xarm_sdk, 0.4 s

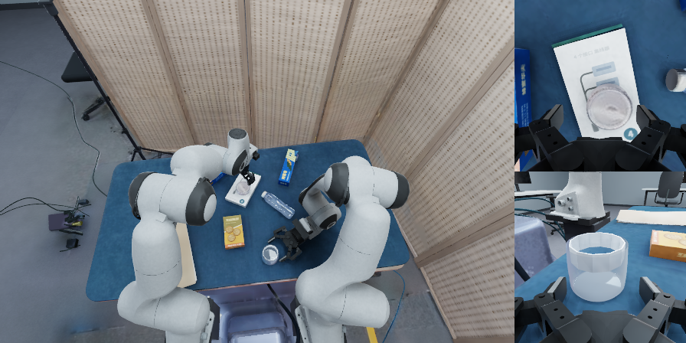R 239 -97 19, -44 86 -26, 89 46 0, 85. L 578 38 89, 1 0 -100, -67 -75 0, 85. Camera -106 -13 1163, 56 -2 -83, -4 -100 -1
right.set_servo_cartesian([239.0, -97.2, 19.3, -179.0, -74.8, 116.3])
right.set_gripper_position(848)
left.set_servo_cartesian([577.7, 37.7, 89.2, -179.7, -0.4, -41.8])
left.set_gripper_position(847)

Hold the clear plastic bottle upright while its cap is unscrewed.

right.set_servo_cartesian([269.2, -129.1, 71.4, -195.8, -67.9, 147.3])
right.set_gripper_position(850)
left.set_servo_cartesian([535.5, 49.8, 151.8, -179.8, 0.4, -52.5])
left.set_gripper_position(848)
